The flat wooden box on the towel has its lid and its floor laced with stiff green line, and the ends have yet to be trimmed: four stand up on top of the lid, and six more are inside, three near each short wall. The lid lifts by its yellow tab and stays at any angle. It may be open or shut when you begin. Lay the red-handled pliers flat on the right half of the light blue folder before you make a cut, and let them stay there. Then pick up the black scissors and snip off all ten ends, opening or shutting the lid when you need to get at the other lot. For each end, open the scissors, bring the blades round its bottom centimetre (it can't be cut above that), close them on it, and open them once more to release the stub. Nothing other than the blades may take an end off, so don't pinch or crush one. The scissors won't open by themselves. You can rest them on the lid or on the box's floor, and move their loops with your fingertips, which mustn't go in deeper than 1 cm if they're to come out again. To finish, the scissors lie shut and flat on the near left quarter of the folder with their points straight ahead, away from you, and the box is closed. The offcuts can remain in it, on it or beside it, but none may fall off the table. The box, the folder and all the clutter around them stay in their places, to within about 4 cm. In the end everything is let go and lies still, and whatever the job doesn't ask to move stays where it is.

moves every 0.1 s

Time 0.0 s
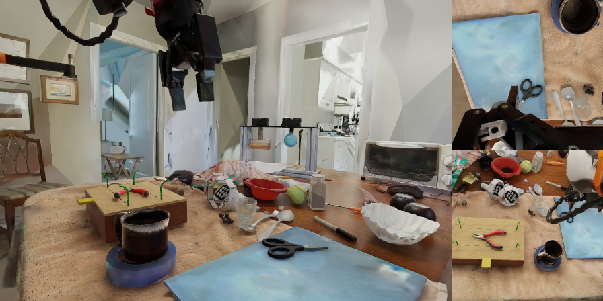C505 R488500341515599500444508582085e380401281

R491505511499492501465
R482510522498485501465
R474514532496478502468
R470516538496475502477
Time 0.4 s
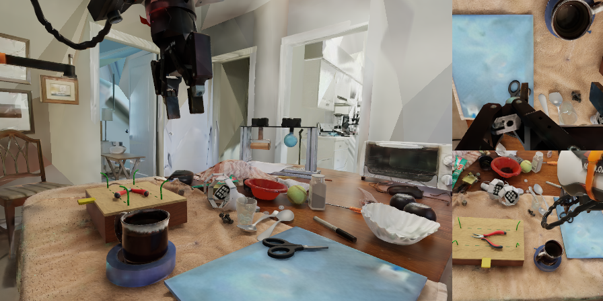C505 R483502347514599499434510574060e382400280

R469516539496473503485
R470516539497473503494
R471517539498472503500
R471517540498472503500
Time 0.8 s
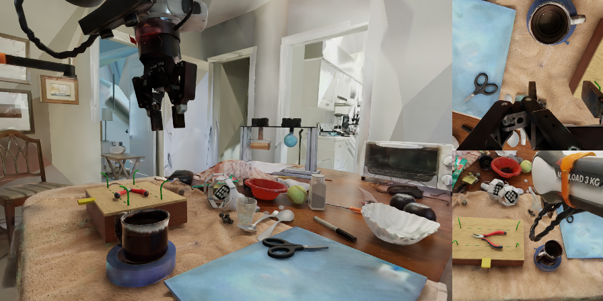C505 R474507358511599498416511554050e386399280

R471517540498473503500
R470517540499473504500
R470517541499473504500
R471516541499473504500
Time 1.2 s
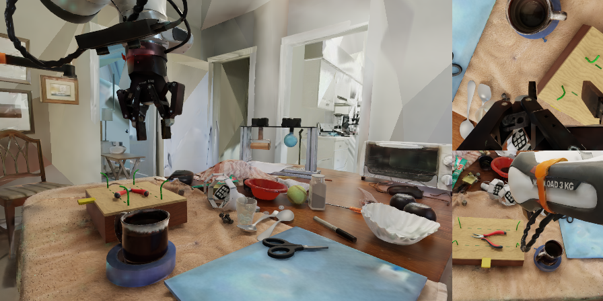C505 R465512368509600498405509529050e391398283

R472515542499472504500
R472515544499472504500
R473515545499473504500
R473515545499473504500
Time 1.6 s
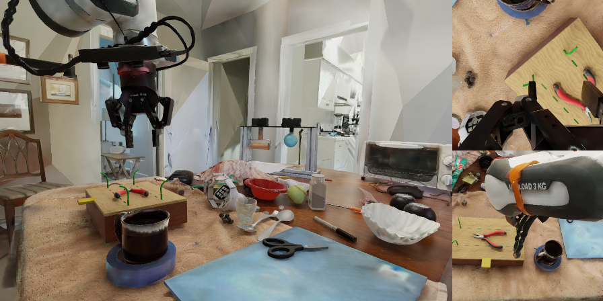C505 R457516377507600498400507506050e396396287

R472515545499473504500
R472516545499473504500
R481511534500480504500
R482511532500482504500
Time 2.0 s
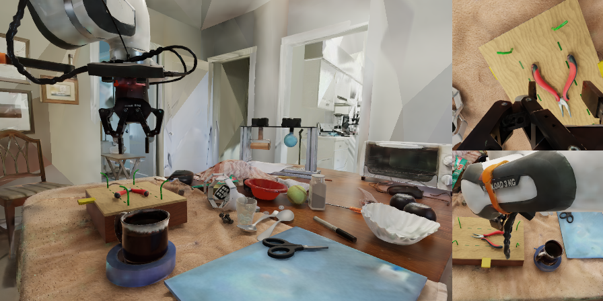C505 R448521388505600497402504479050e402396296

R484509530500483503500
R484508529501483503500
R487506524501488503500
R489506522501489503500
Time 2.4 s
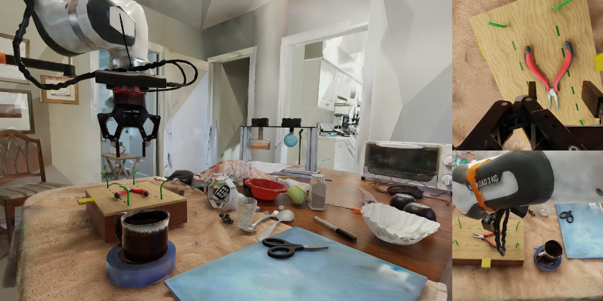C505 R444524394503600496406502465050e404396302

R491505519501490502500
R491504519501491502500
R491504518501492502500
R491503517501492502500
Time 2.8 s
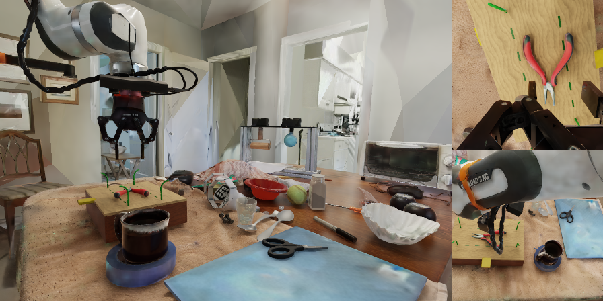C505 R441525397503600496409501458050e405396305

R492503516502493502500
R492503515502493502500
R492503515502493502500
R493501513502495502500
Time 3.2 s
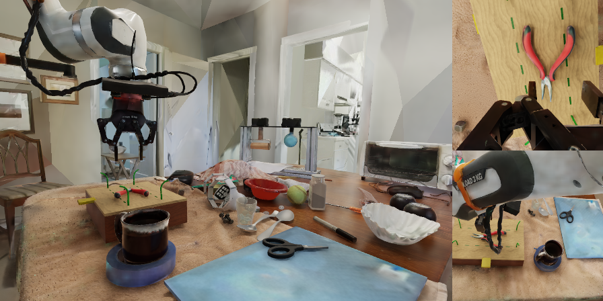C505 R440527399502600496412500453050e406396307

R495500511501497502500
R497499509501498502500
R497499508
R497498507
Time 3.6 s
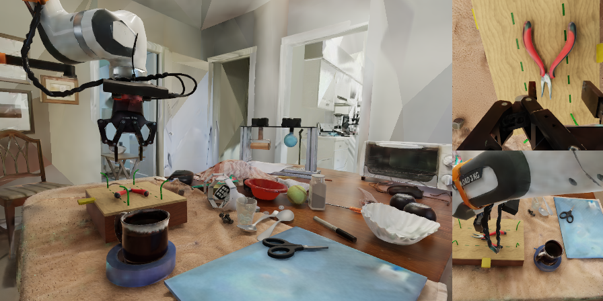C505 R439527400502600496412499452050e407396308

R497498507
R498498506
R498499504
hold
